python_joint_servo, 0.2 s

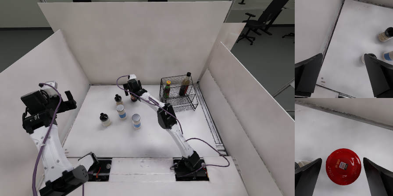R joints 39 147 136 -16 18 9, 560 93 128, 83 29 -47, 33 -95 0, 90. L joints 33 59 80 -49 15 8, 258 426 338, 86 24 -46, 27 -96 0, 92. Camera -126 -36 850, 63 0 -77, -1 -100 -1
right.servo_j([0.683, 2.567, 2.374, -0.272, 0.306, 0.149])
right.gripper.move(0.090)
left.servo_j([0.574, 1.023, 1.400, -0.859, 0.263, 0.147])
left.gripper.move(0.092)

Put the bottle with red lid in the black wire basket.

right.servo_j([0.685, 2.580, 2.381, -0.280, 0.304, 0.143])
right.gripper.move(0.092)
